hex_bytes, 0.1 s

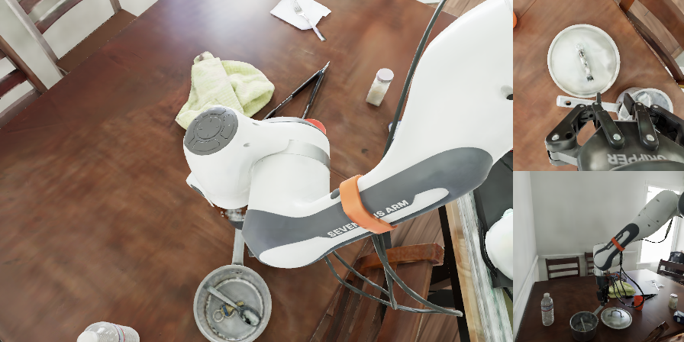R 3 677 209, 18 98 -5, 17 -8 -98, 46. Camera 825, 0 89 46, 100 0 0

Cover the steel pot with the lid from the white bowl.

8747B88158277C67537A9
